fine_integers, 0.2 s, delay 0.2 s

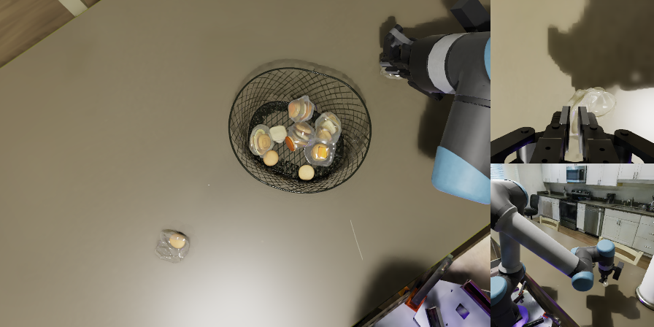R 506 -279 61, 37 7 -93, -91 -19 -38, 7. Camera 412 60 1004, 10 -7 -99, -57 -82 0
50626,-27861,6085,-21876,17890,-3564,737

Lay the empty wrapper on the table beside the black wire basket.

50484,-27702,5590,-21864,17903,-3471,296
